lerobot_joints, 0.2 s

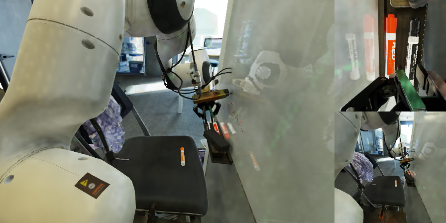R joints -13 31 -9 -100 -14 137 -14, 629 -284 167, 1 -26 -97, -7 96 -26, 23. Camera -119 -180 583, 88 13 -45, 15 -99 1
{"j1.pos": -12.7, "j2.pos": 31.3, "j3.pos": -9.0, "j4.pos": -100.5, "j5.pos": -14.5, "j6.pos": 136.8, "j7.pos": -14.3, "grip.pos": 27}

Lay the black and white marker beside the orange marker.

{"j1.pos": -12.7, "j2.pos": 31.2, "j3.pos": -9.0, "j4.pos": -100.4, "j5.pos": -14.6, "j6.pos": 136.8, "j7.pos": -13.4, "grip.pos": 28}
